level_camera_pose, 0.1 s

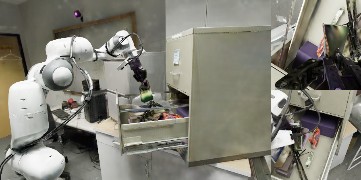R 47 179 881, 37 91 -18, -47 35 81, 15. Camera 659, -1 23 97, 100 5 0
R512545470537591482453535581015

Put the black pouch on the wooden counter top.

R501530485544590494439535571000
